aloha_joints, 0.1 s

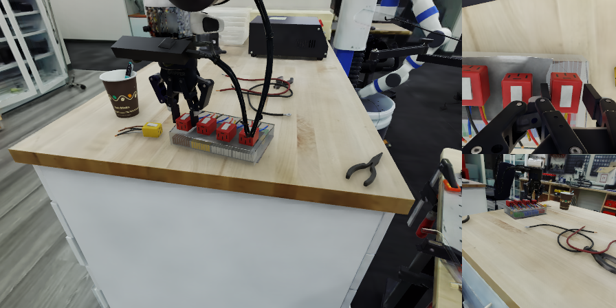R joints 31 37 -13 -85 8 120 95, 659 260 57, -2 -1 -100, 98 21 -2, 41. Camera 279 625 312, 48 -68 -56, -82 -58 0
[0.548, 0.640, -0.219, -1.486, 0.142, 2.100, 1.650, 0.47]

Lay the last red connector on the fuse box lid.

[0.556, 0.552, -0.235, -1.496, 0.127, 2.037, 1.652, 0.58]
